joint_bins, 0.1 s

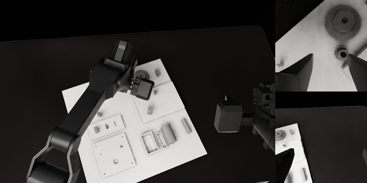R joints 0 69 75 -45 0 1, 348 -247 291, 78 1 -63, 0 -100 -1, 86. L joints -23 135 117 -47 1 -1, 510 27 61, 38 -17 -91, -39 -92 2, 43. Camera 152 4 779, 42 -1 -91, -3 -100 0

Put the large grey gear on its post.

128 128 128 128 128 128 255 126 136 137 137 129 129 146
